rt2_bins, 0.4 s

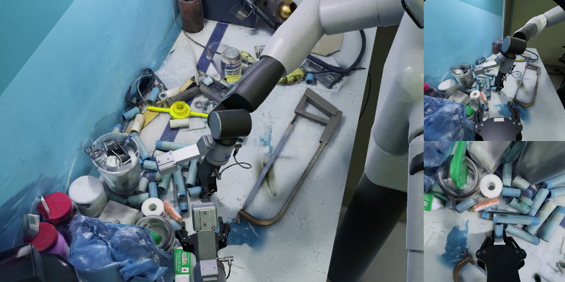R 426 142 14, 21 13 -97, 57 -82 1, 22. L 368 292 139, 38 -80 -47, -90 -43 0, 70. Camera 193 732 1090, 19 -56 -81, -95 -32 0

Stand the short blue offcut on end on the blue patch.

0 127 121 160 138 124 142 212 136 100 130 126 128 123 96
